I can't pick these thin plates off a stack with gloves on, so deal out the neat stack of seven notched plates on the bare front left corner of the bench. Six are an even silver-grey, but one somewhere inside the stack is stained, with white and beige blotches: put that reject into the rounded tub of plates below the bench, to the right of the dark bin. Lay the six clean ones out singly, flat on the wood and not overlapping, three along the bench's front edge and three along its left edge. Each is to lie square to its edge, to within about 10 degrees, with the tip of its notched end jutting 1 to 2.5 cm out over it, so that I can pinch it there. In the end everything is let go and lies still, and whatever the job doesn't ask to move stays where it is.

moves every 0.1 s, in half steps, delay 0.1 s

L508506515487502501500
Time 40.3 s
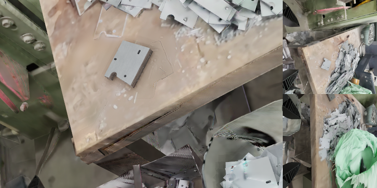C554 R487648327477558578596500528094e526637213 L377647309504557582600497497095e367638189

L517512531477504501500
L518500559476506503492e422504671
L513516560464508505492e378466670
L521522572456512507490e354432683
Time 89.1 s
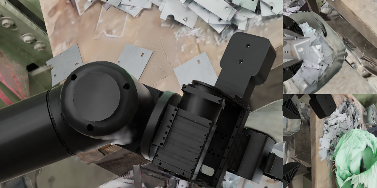C554 R487648327477558578596500528094e526637213 L456683311506599512588501452057e376599284

L506534489
L506528489
L505524493
L503520495e506522489
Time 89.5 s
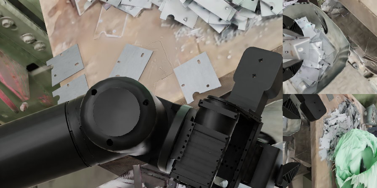C554 R487648327477558578596500528094e526637213 L457689309506599512588501452057e378602283

L502518496e505522490
L503518495
L502516496
L502516496
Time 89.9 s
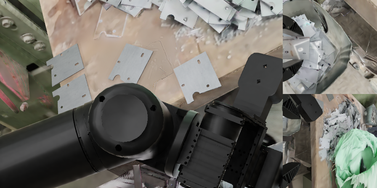C554 R487648327477558578596500528094e526637213 L457692309506599512588501452057e379605282

L500512494
L500506497
L500504497
L500504497
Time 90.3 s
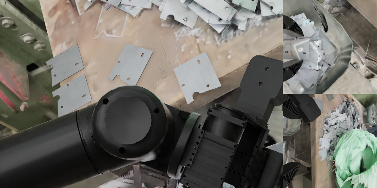C554 R487648327477558578596500528094e526637213 L457693309506599512588500452057e380605282

L500504497
L500504497
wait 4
L500506500
L500512500
L499512499
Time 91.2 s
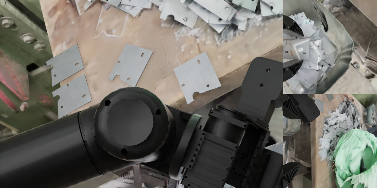C554 R487648327477558578596500528094e526637213 L457694309506599512588500452057e380606282

L499512499
L500514500
L500514500
L500510500
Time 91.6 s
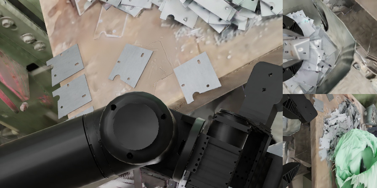C554 R487648327477558578596500528094e526637213 L457697308506599511588500452057e381607281

L500508500e503516492
L501508501e505516490
L501508499
L501508501
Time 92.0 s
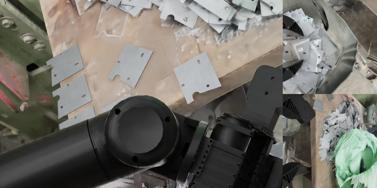C554 R487648327477558578596500528094e526637213 L457699308506599512588501452057e381609280

L501508501
L500500500
hold
hold
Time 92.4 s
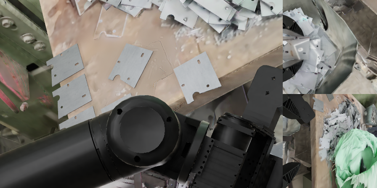C554 R487648327477558578596500528094e526637213 L457700309506599512588501452057e382609280

hold
L500498500500500500514
L500498500500500500512
L500500500500500500509
hold
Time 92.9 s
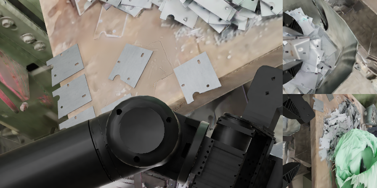C554 R487648327477558578596500528094e526637213 L457700309506599511588501452066e381609280

hold
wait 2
L499480501
L497462503
L492438512
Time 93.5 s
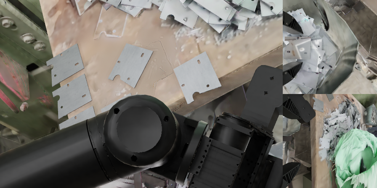C554 R487648327477558578596500528094e526637213 L457698308506599511588500452067e380608280

L488426519
L474416537
L460414549
L451436557
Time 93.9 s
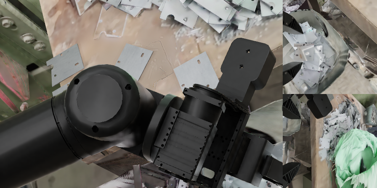C554 R487648327477558578596500528094e526637213 L453683312506599510588500452067e376602283

L453458555
L453472550
L450482555
L448492556
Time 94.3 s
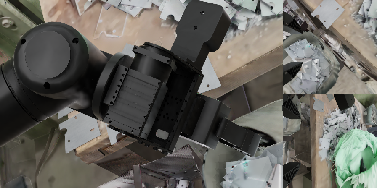C554 R487648327477558578596500528094e526637213 L444675322506599511587500451067e371595285

L446496556
L446496556
L447496558
L447496558
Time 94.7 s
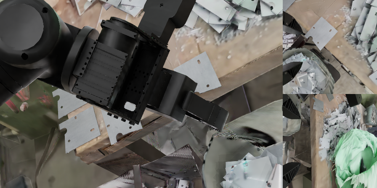C554 R487648327477558578596500528094e526637213 L433675333506599511587500451067e369591286

L448496556
L447496555
L449496554
L449496554500500500500
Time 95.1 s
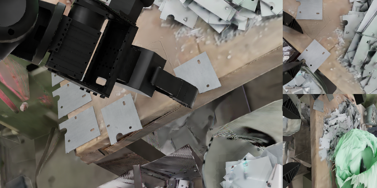C554 R487648327477558578596500528094e526637213 L423675344506599511588500452067e371587287

L449496554
L450496549
L468496531
L473498524
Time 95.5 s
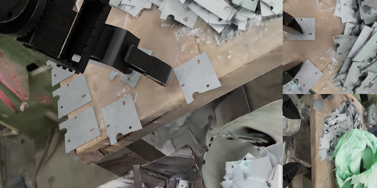C554 R487648327477558578596500528094e526637213 L414675353507599511587499451067e375583289

L473500524
L470498527
L477498523
L485498519
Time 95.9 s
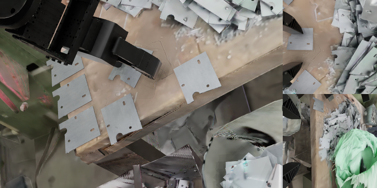C554 R487648327477558578596500528094e526637213 L409675358507599511587499451067e378581289

L489498512
L491500511
L491504511
L489504512
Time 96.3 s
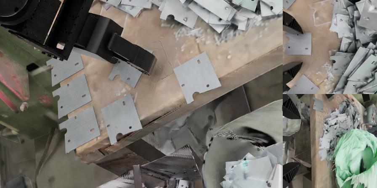C554 R487648327477558578596500528094e526637213 L407675360507599511587499452067e380581290

L488504511
L489504512
L494502508
L496500504
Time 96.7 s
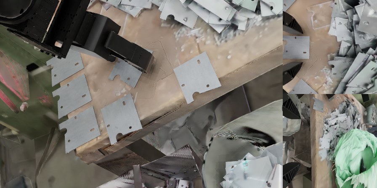C554 R487648327477558578596500528094e526637213 L406677361507599511587499452067e382581290

hold
hold
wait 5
L500500500500502500479
L500500500500502500479
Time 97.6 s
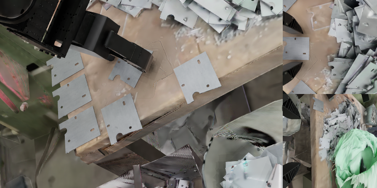C554 R487648327477558578596500528094e526637213 L405677362506599511587500451065e383581290

L500500500499500501483
L503502497499500501490
L501502499500500500490
L500502497500500500490
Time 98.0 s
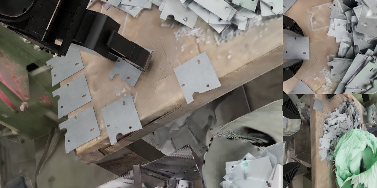C554 R487648327477558578596500528094e526637213 L405676362506599511587500451056e384581290

L501490499
L501480499
L501480501
L500488506
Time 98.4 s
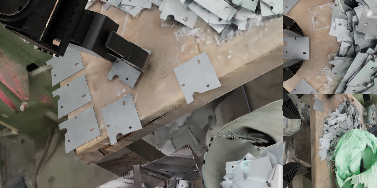C554 R487648327477558578596500528094e526637213 L405675361506599511587500451056e382580290

L501496501
hold
hold
hold
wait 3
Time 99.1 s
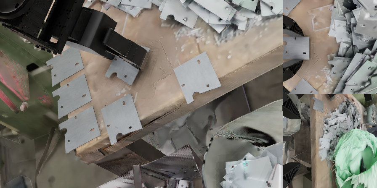C554 R487648327477558578596500528094e526637213 L405674362506599511587500451056e382580290

hold
L508498488500484500490
L514494477500468500490
L523500466499462496490
L526506466499462496490
L528508465499460496490
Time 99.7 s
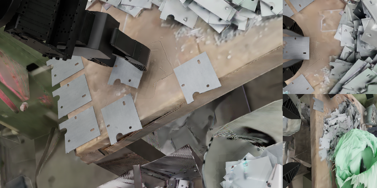C554 R487648327477558578596500528094e526637213 L407672358501599513596502471056e376584288

L528508462497458497490
L525510462497460497490
L526510463499462496490
L518508476499480496490
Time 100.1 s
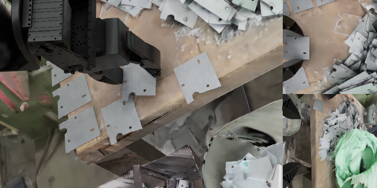C554 R487648327477558578596500528094e526637213 L411673352498599513600502502056e366595283

L517508477499484499490
L512504481500476500490e481506490
L518508476499476499490e479502492
L506506486499488501490
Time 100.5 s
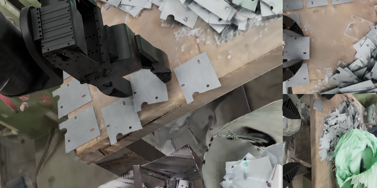C554 R487648327477558578596500528094e526637213 L414673348498599512598500518056e362599280

L505508490500492500490
L503510492501488501490
L506514486500488500490e492496499
L509512486499488499490e491488502
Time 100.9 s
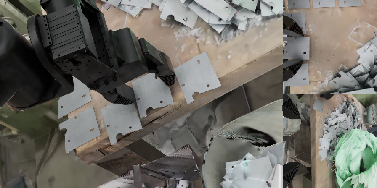C554 R487648327477558578596500528094e526637213 L415675346497599512596500526056e360600279

L501510492500490503490
L502508493
L502506496
L500506497
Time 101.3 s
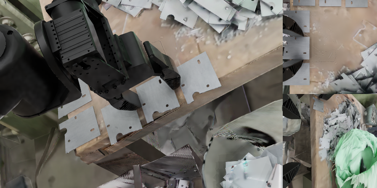C554 R487648327477558578596500528094e526637213 L416675344496599512595500531056e359598279

L499504499
L499504499
L499504499
L500504497
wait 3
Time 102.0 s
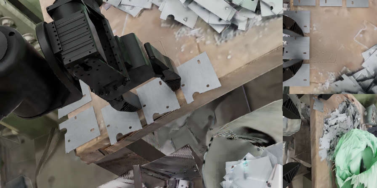C554 R487648327477558578596500528094e526637213 L416676344495599511595501532056e359599279

hold
L500500500500500500514
L500500500500500500512
L500500500500500500510
hold
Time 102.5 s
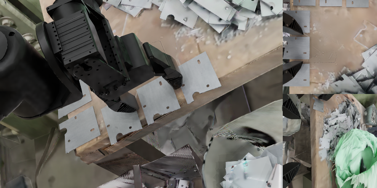C554 R487648327477558578596500528094e526637213 L416676344495599511595501532065e359599279

hold
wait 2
L500484494500500500507
L501466492500500500507
L500450473501500499512
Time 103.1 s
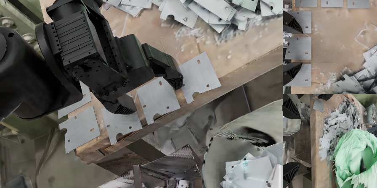C554 R487648327477558578596500528094e526637213 L416675343495599511595501531070e358598279

L500442455501500499509e451466490
L502458439500500497513e450466486
L498470438503502500510
L498480432501502501506
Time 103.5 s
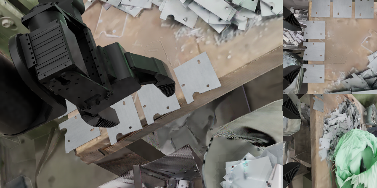C554 R487648327477558578596500528094e526637213 L416666333496599511595500532083e350594277

L503480431500502500509
L503480431499500499507e465474485
L501480438500500497506e469466490
L496484466
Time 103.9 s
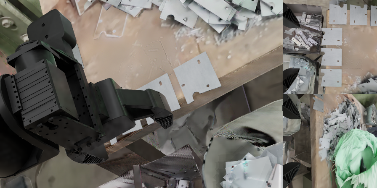C554 R487648327477558578596500528094e526637213 L416662319496599511595500532092e343592273

L499488472
L499488472e489472499
L499490469e489464502
L497488479
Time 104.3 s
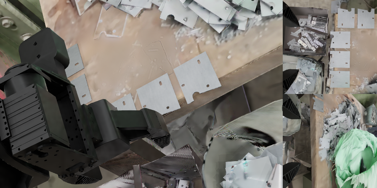C554 R487648327477558578596500528094e526637213 L416660312496599511595500532094e340588272

L498492483
L498494486
L497494487e498462507
L498494489e501454510
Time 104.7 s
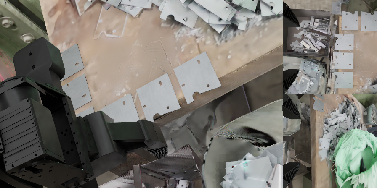C554 R487648327477558578596500528094e526637213 L416659308497599511595500532094e339585271

L496492493
L499494490
L501496492
L499496499e502476506
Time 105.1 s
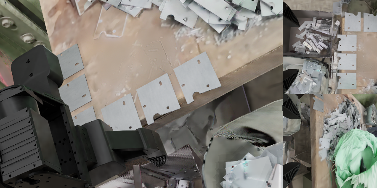C554 R487648327477558578596500528094e526637213 L416658306496599511595500532094e339580272

Le502476506
L497496505
hold
hold
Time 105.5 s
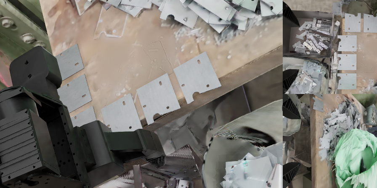C554 R487648327477558578596500528094e526637213 L416658305496599511595500532094e339577273

hold
hold
hold
hold
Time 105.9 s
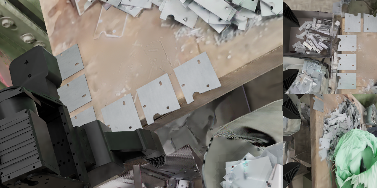C554 R487648327477558578596500528094e526637213 L416657306496599511595500532094e339577273

hold
hold
hold
hold
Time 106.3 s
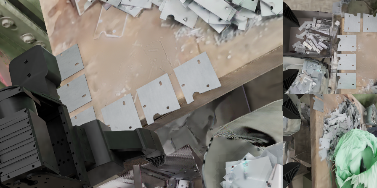C554 R487648327477558578596500528094e526637213 L416657306496599511595500532094e339577273

hold
hold
hold
hold
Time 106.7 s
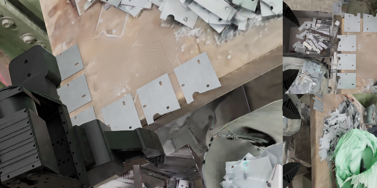C554 R487648327477558578596500528094e526637213 L416657306496599511595500532094e339577273

done
